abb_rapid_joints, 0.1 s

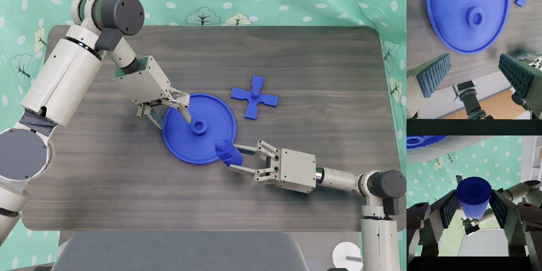R joints 121 -106 93 83 79 -80 -69, 310 -87 137, 18 98 11, -96 15 26, 42. L joints -19 120 23 4 -144 100 -29, 394 54 145, -32 -40 -86, 6 -91 40, 64. Camera 138 -14 901, 28 0 -96, 1 -100 0
T_ROB_R: MoveAbsJ [121.0,-105.8,92.9,83.3,79.4,-79.9,-69.4], vmax, fine, tool0;
T_ROB_R: g_MoveTo 42.1;
T_ROB_L: MoveAbsJ [-19.5,119.7,22.7,4.5,-143.8,100.0,-28.7], vmax, fine, tool0;
T_ROB_L: g_MoveTo 64.0;

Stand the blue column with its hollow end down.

T_ROB_R: g_MoveTo 0.0;
T_ROB_L: MoveAbsJ [-22.6,123.0,42.2,9.7,-167.6,105.7,-30.8], vmax, fine, tool0;
T_ROB_L: g_MoveTo 63.3;
